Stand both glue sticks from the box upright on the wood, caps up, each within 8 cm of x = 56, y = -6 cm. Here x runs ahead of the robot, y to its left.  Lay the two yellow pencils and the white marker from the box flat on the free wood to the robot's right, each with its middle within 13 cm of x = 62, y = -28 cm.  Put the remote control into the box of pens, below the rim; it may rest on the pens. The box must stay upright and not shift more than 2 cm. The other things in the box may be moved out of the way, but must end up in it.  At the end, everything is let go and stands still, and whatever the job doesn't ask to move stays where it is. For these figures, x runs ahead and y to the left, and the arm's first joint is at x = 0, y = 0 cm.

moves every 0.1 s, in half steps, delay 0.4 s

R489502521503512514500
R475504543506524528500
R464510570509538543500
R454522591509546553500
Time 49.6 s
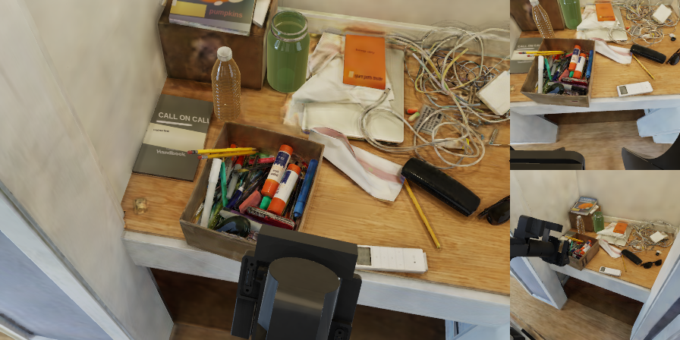C556 R512644296518568571597500476073

R450532603507552558500
R447532607508558563500
R445530613510560563500
R441530617510562561500
R441532621510564561488
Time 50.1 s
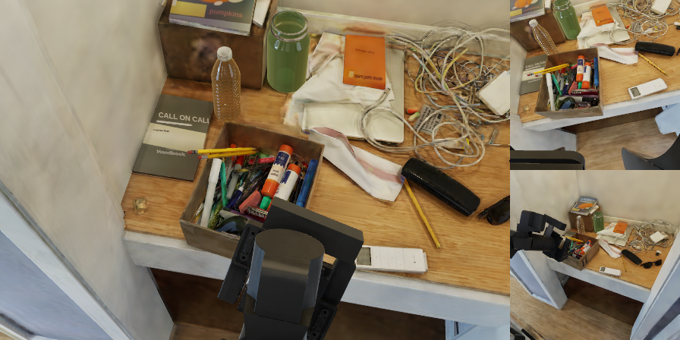C556 R507644305516567573591519462073

R441536621510564561488
R443540619512564561484
R445542615512564561491
R447544615512564561480
R447544613512564561493
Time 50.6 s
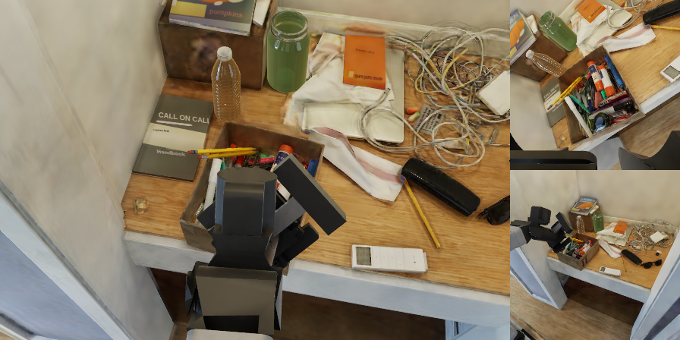C556 R495648327515568572563549440060

R451546609513562559493
R456550604513558557507
R467552588509550547500
R475554577506540538500
R485550557502530526500
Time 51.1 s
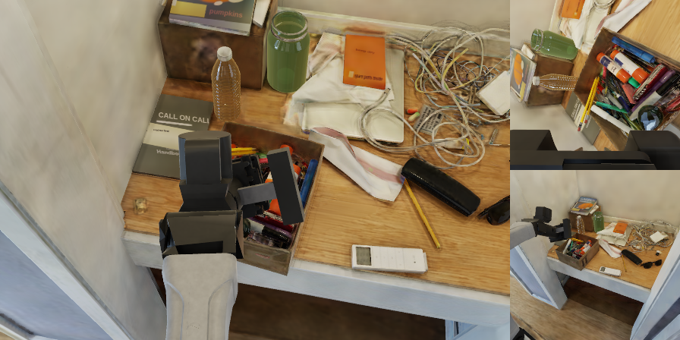C556 R483653348516567572519570431031

R491546544501522518500
R492546530497514510500
R493546524498510506500
R493544516496506504500
R493544510494504502500
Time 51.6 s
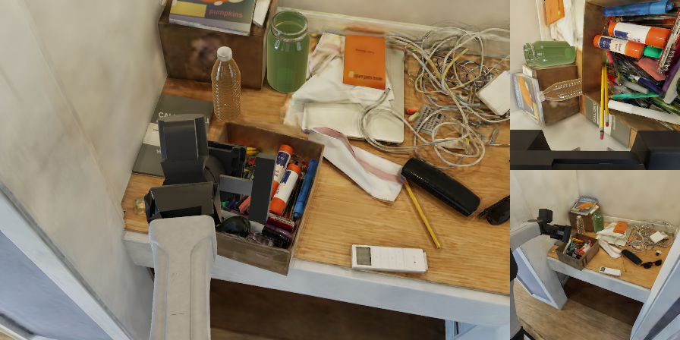C556 R477657363517566573485575435034

R496544508492504502500
R496544508492504500500
R496546506492504500500
R496548504492504500500
R496546502492502500500
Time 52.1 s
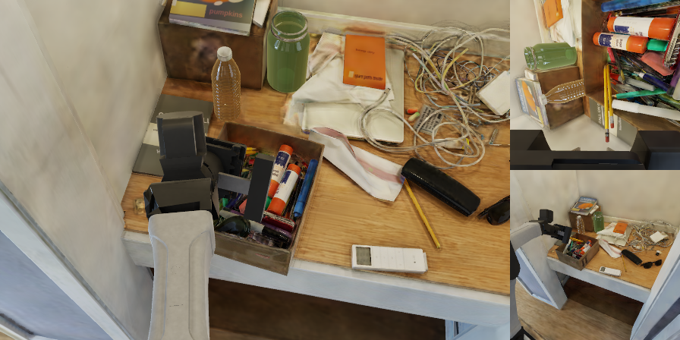C556 R477658366518565574480576438034

R498532500494502500500
R500514498
R502502496
R500502496
hold
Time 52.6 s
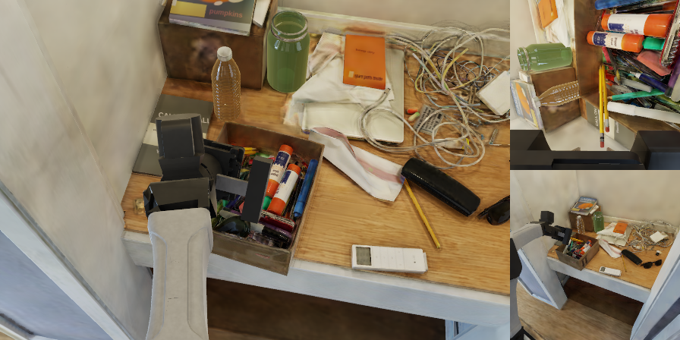C556 R476662367518567572479574436034

hold
hold
R500502496
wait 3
R498496498
R500494500
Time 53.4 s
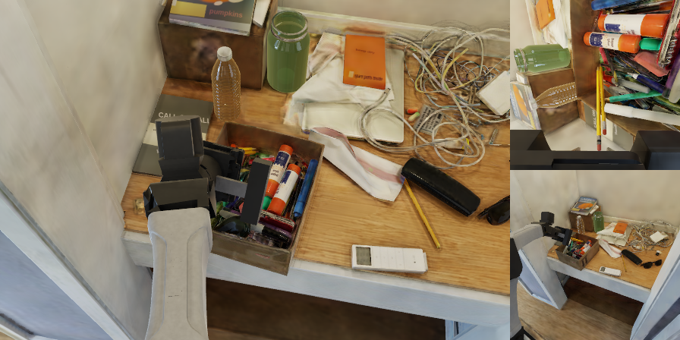C556 R476663367519567571479574436034

R500494500
R500492500
R491500510
R485506517500496500500
R485506517
R486510525
R490516527
R494518526
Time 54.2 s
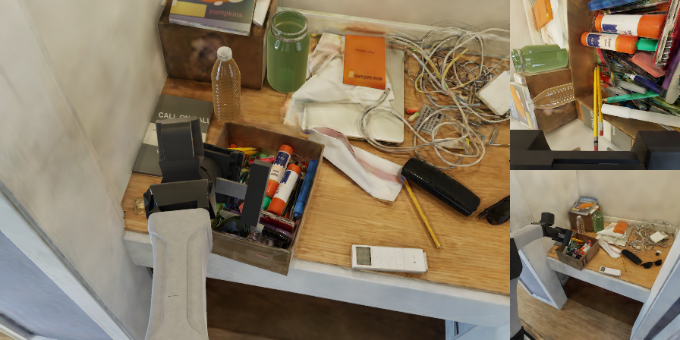C556 R476664367519568571479573435034

R495520524
R495518524
R495512524
R495512522
R495514520
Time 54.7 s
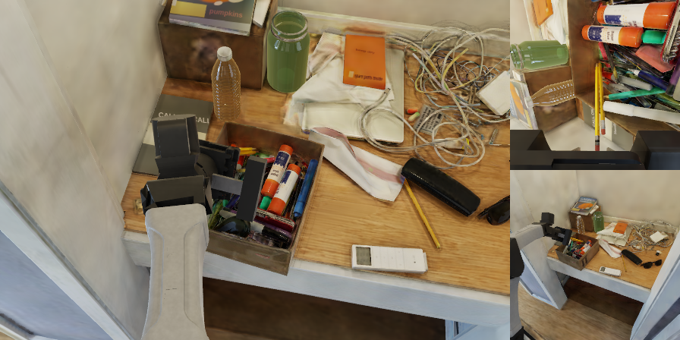C556 R474666369518568571480574435034

R495514518
R495512514
R495510512
R495508510
R495508510
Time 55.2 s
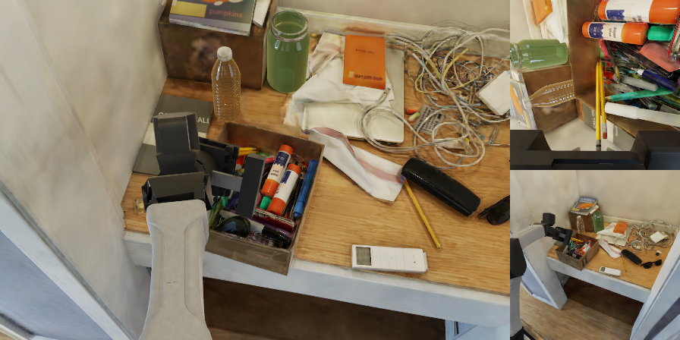C556 R474667371518567572480574436034

R495508510
R498508506
R498510502
R500508498
R500506496
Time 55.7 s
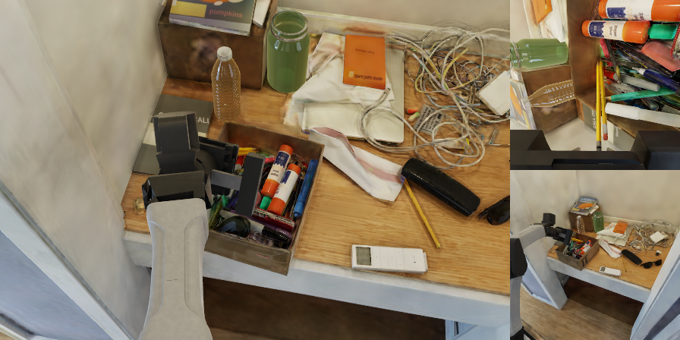C556 R474667372518567572480574436034

R500504496
hold
hold
hold
hold
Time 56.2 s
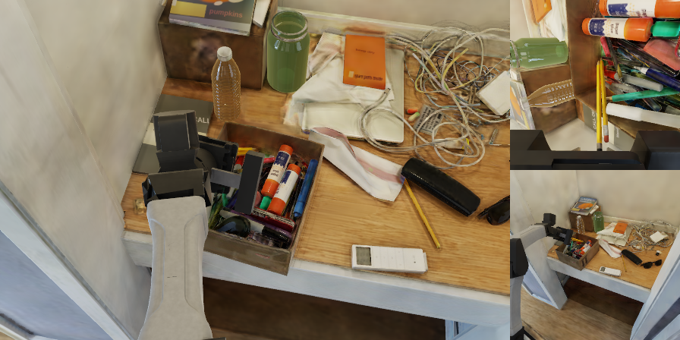C556 R473668373518567572480574436034

hold
R500498500502500500467
R500498500502500500467
R500500500500500500480
hold
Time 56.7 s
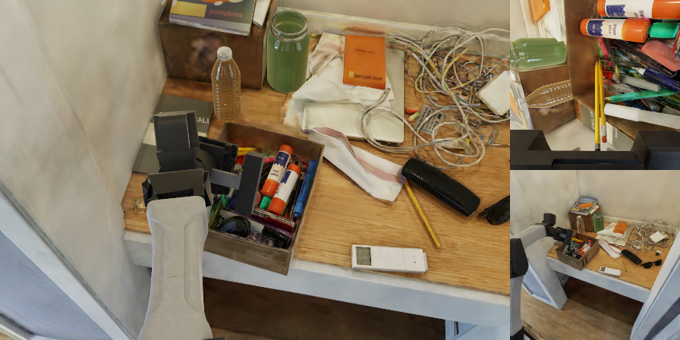C556 R474669373518568571480573435034

hold
hold
R498472498506500500496
R498444496510500503496
R483414483514500503496
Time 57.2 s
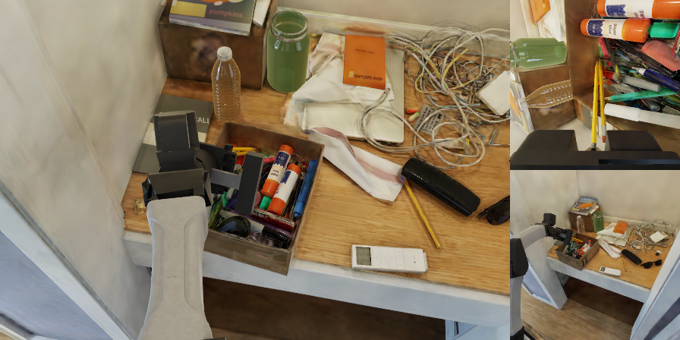C556 R473669373518568571480573435005

R468384470516500503496
R468366466520500503496
R476358465522502503496
R496378472520506505496
R512410475514508503496
R515446481508508502496
R517464483504508502496
R517468483504508502496
R517468483504508502496
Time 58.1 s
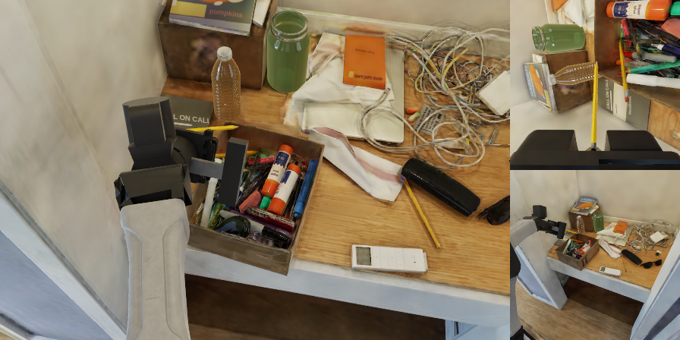C556 R466652370514561578481579441005

R515468483504508502496
R517468483504508502496
R513468487504508500496
R510476493504506500496
R506490496
R504506498
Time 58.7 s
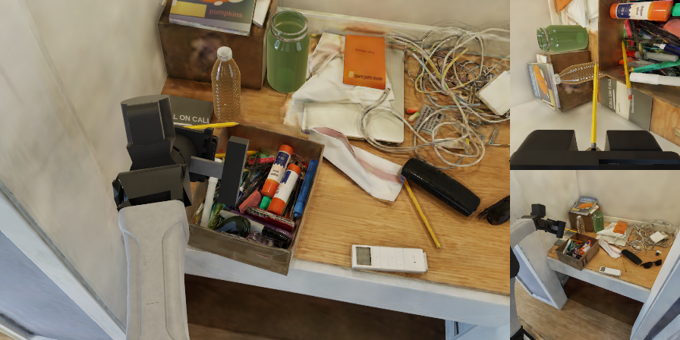C556 R467649369514561578480579442005

R500512500
R498510500
R498504502
R500504502
R500504502
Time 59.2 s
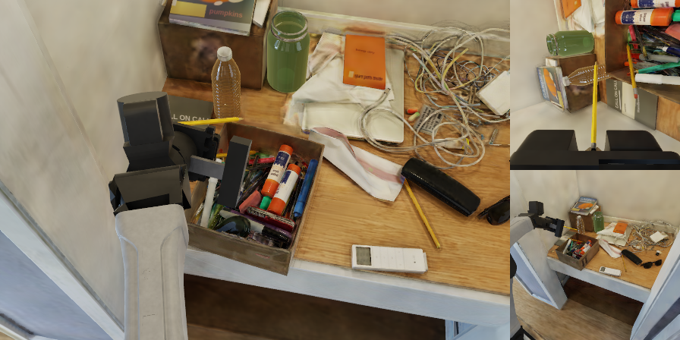C556 R468645368517559579478581445005

R500504502
R498504502
R498504502
R498504502
R542508501497500488496
R586510497491504477496
R633522494486504463496
R669530488481508453496
R679534481477506445496
R672538474473504442496
R662536468471500442496
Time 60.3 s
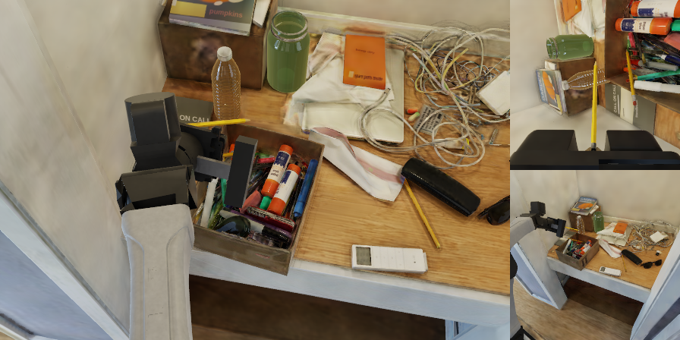C556 R473646368520559578481580444005

R660532468469498442496
R662530466469498444496
R666524466469500444496
R666528466467500444496
R666536468467498446496
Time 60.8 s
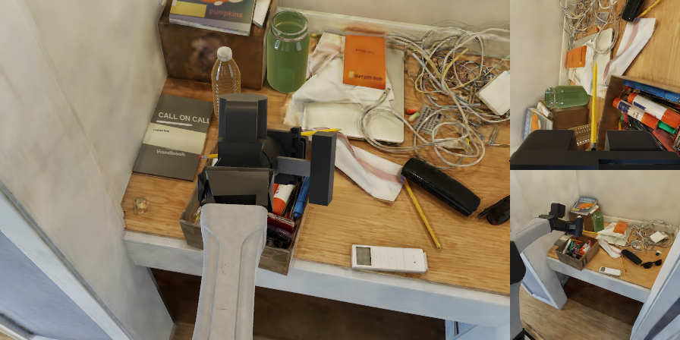C556 R508651364542560568500575434005

R664548468463498450496
R664564468459498453496
R660586466454498459496
R654590465452496463496
R648588465454494467496
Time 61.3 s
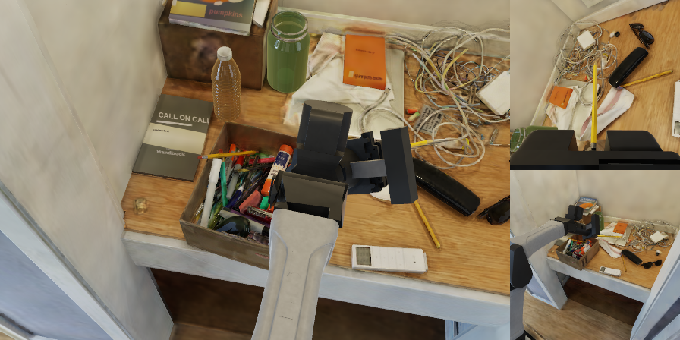C556 R540652355562555557519560422005

R644582467458492471496
R636584468461490476496
R628590466463490480496
R610598469467488484496
R592604473471488488496
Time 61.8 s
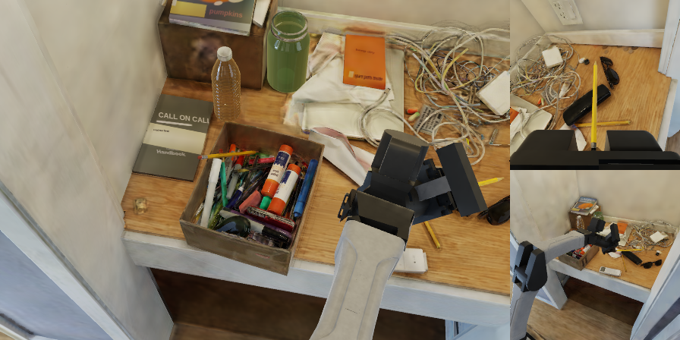C556 R570669344572556540527530408005

R565590488478488493496
R546576501486488493496
R531554516494488494496
R523538523502488494496
R519532525504490494496
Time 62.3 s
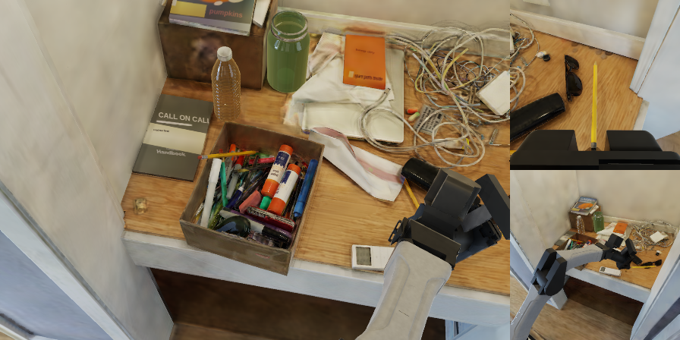C556 R591689333576560526530505405005

R515532521504492496496
R513536517502494498496
R509542513502494500496
R507540510500494500496
R507534510500494500496
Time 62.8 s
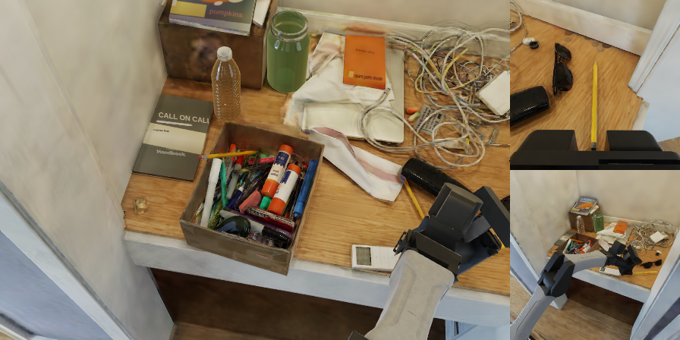C556 R594697332576560526532499405005

R508532508500494500496
R506534506500494502496
R506534506500494502496
R504536506498494502496
R504532504
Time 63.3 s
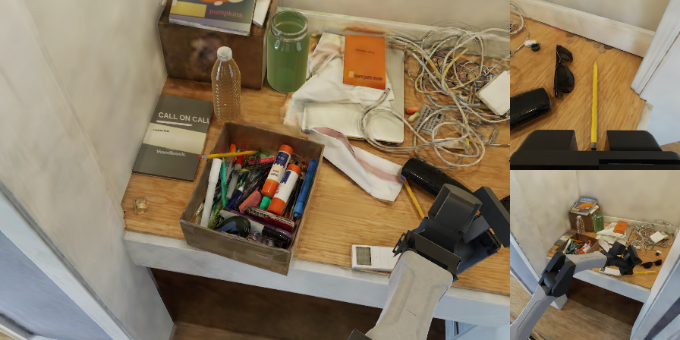C556 R595697333577559526532500405005

R502522502
R504504504
R504498502
R504498502
R504498502
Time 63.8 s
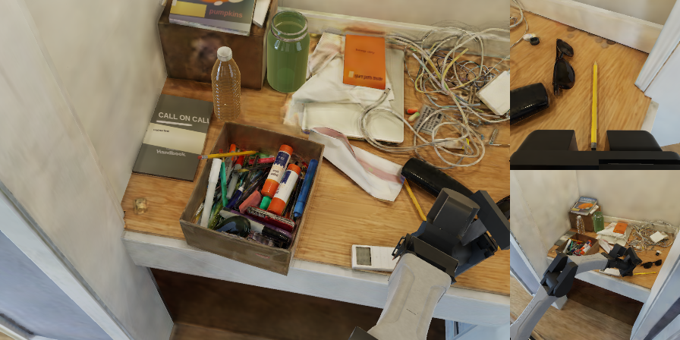C556 R595702333576560527534500406005

hold
hold
hold
hold
hold
hold
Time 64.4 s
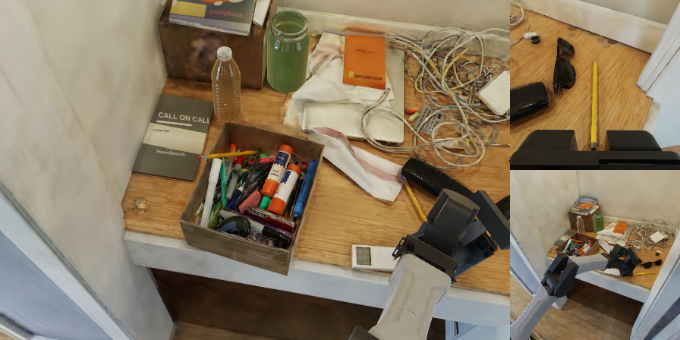C556 R596702334575559528535500406005

R498498500500500500516
R498498500500500500516
R498498500500500500515
hold
hold
hold
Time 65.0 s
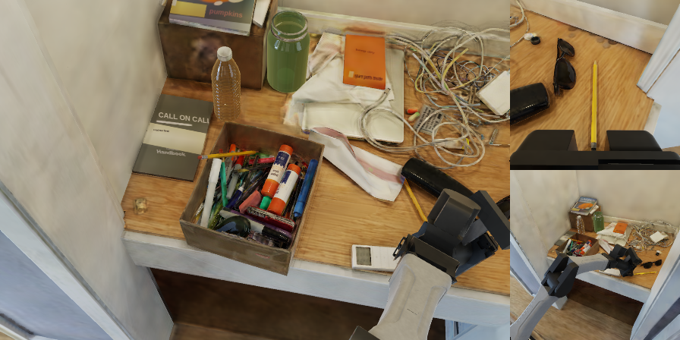C556 R596702334576559528535500406014

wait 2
R502458504506500496500
R503416510513500491500
R474380525522498495500
R443344541532498500500
R407326549542498509500
R370328556545496515500
R347360549541494522500
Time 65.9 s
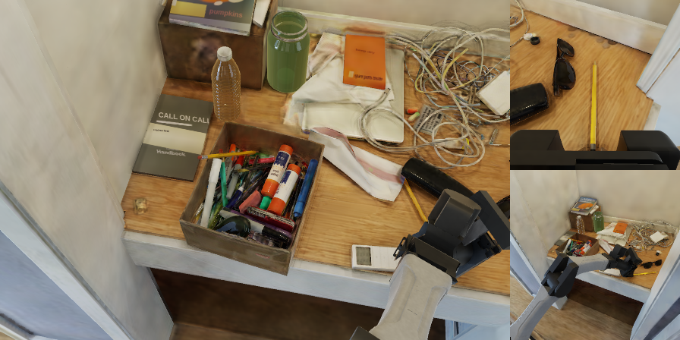C556 R596702334576559528535500406019

R338394536536496530500
R338422522532498536500
R343432511530502538500
R341432509532502540500
R339426510534504542500
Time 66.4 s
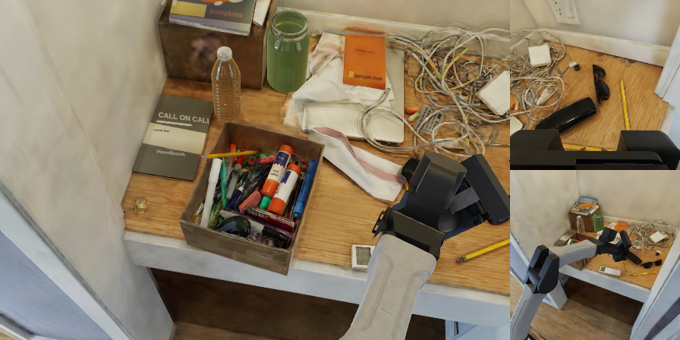C556 R580675344573553543537523410019

R335426514535504544509
R333432516535504544509
R333448514533504548505
R333462514531506552500
R335474516529506554500
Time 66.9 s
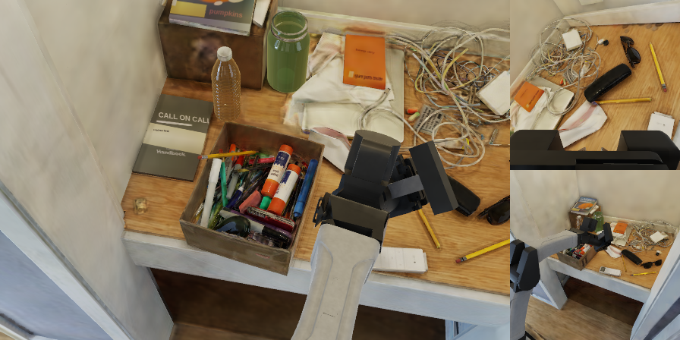C556 R550666351560558555531546417021

R337480516527506556500
R337486514523506557500
R339488516520506559500
R353496517515506557500
R365512516509506553500
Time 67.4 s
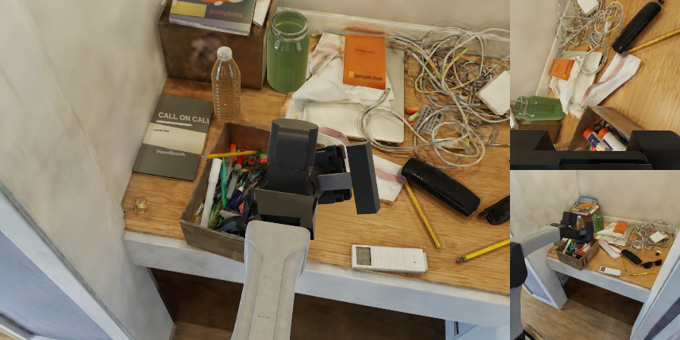C556 R518662358544561566516567427029

R397524514503506542500
R423532515500506534500
R451526515501506524500
R467510518503506518500
R477494519505504512500
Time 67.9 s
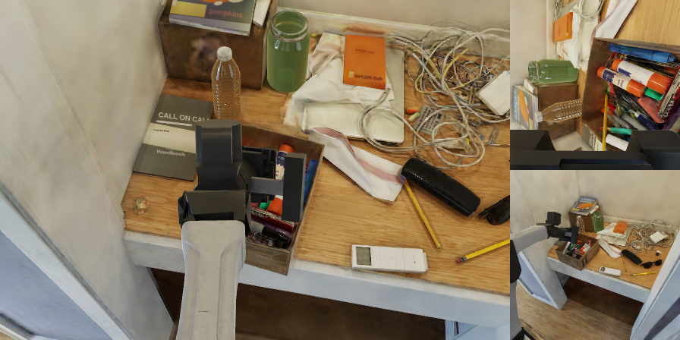C556 R489662363524564573494576435029

R479486519507502510500
R481484513506502506500
R483486509506502506500
R485486509506500504500
R486488507
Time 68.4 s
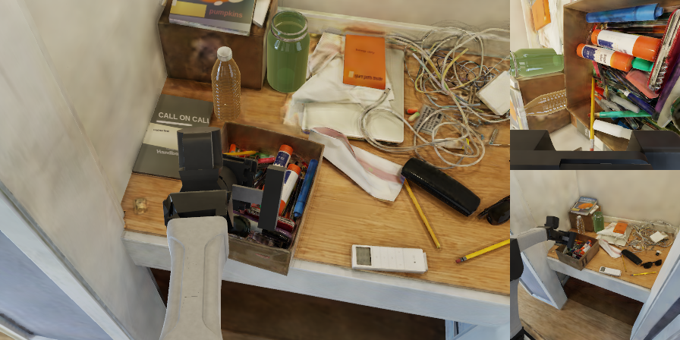C556 R481669365519568570484573433029

R488488507
R488488507
R490488507
R492488508
R496490506
R500494504
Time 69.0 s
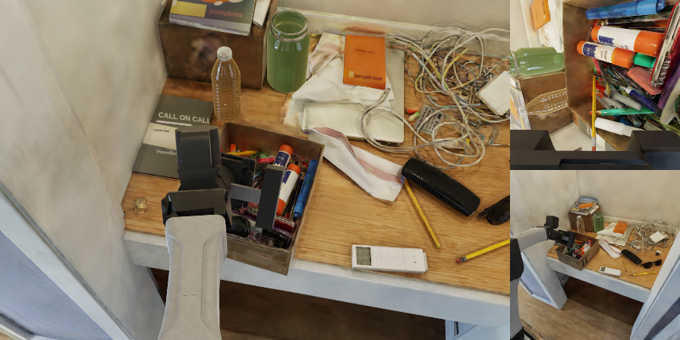C556 R480669366518568571483573434029

hold
hold
hold
R496508508
R489514515
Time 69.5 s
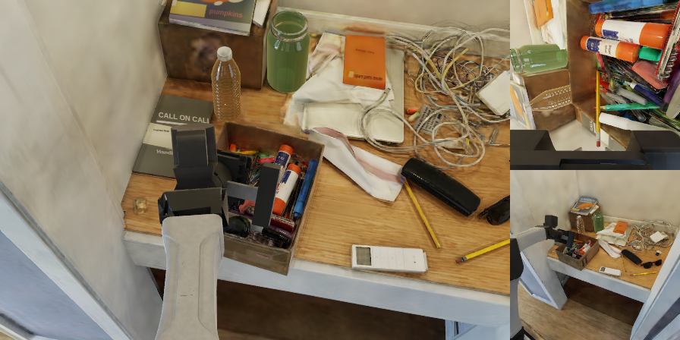C556 R479667367517567572482574436029

R489516515
R489518513
R495516512
R499510512
R501510512
R501510512
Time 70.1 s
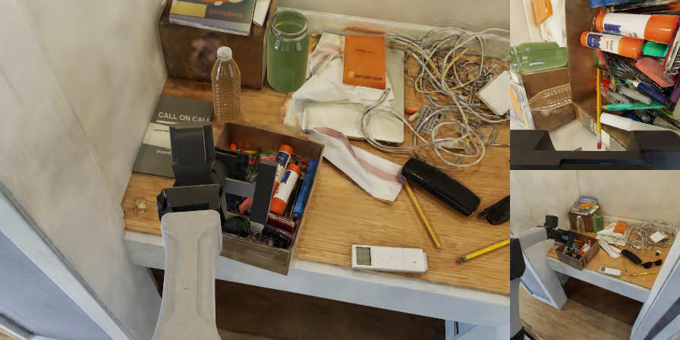C556 R478669369517567573482574436029

R503510510
R502510508
R502512508
R504508504
R504506500
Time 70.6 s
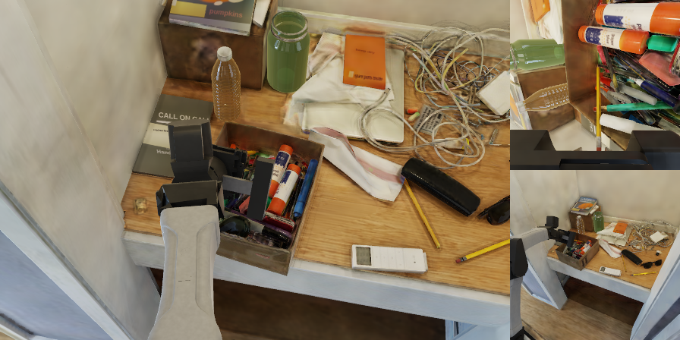C556 R477671372516567573482574436029

R504504498
R504502498
R504504498
R502502498
R502504498
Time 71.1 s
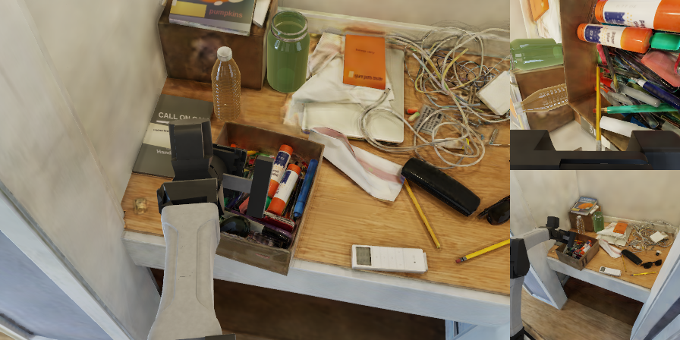C556 R477672373516567573482574436029

R502504498
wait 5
R502502498498498500472
R502502498498498500472
R502502498498498500486
hold
hold
hold
R500474498504500500496
R500448496508500500496
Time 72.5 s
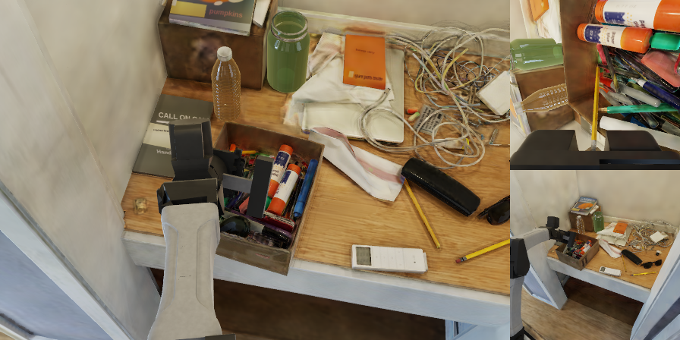C556 R477672373516567573482574436004

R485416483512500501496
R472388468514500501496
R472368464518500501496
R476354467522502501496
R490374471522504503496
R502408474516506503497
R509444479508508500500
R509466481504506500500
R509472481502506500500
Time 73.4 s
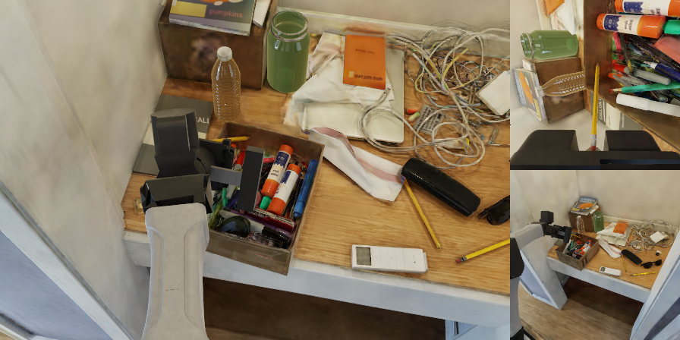C556 R472659371514562577483578440002

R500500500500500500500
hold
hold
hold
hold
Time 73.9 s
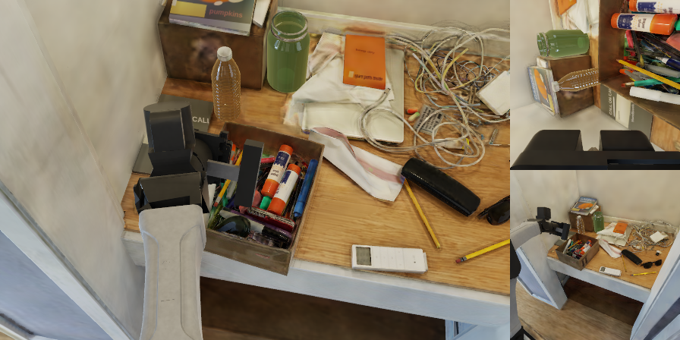C556 R472653370514559579483580443000

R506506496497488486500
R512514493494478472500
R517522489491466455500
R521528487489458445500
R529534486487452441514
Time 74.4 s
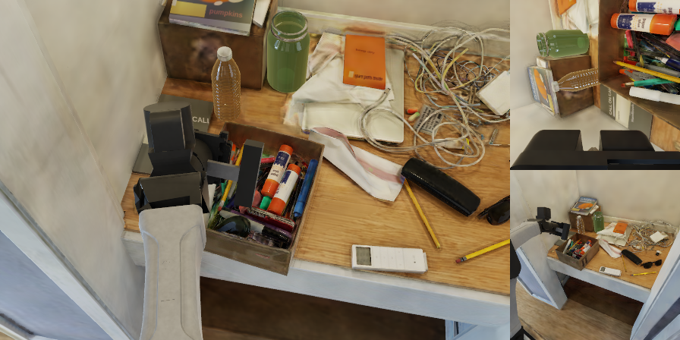C556 R472653370514559579483580443000

R531536484486450437510
R533538484486448437520
R531538482486446437506
R531538482486446437506
R535538482486446437500
